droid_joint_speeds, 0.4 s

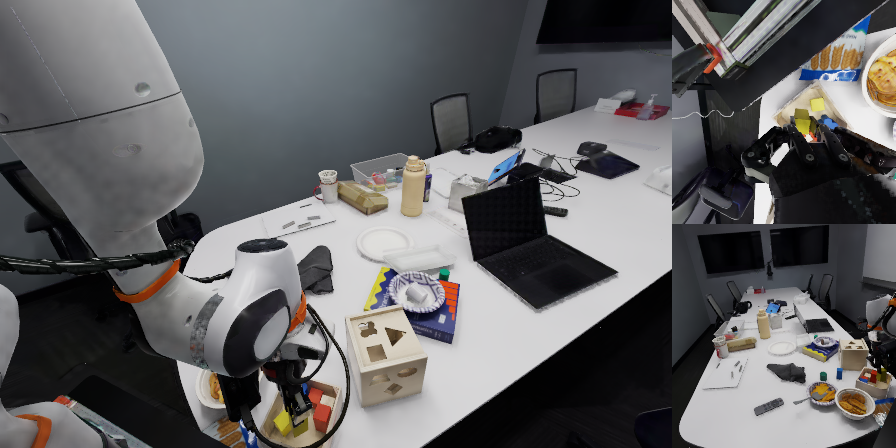R joints -34 8 -7 -167 -44 167 37, 218 -178 114, -19 -7 -98, 57 81 -17, 31. Camera 33 -380 683, 76 35 -55, 38 -92 -7

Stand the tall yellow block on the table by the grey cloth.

[0.10, -0.07, 0.01, 0.01, -0.11, 0.04, 0.23, 1.00]
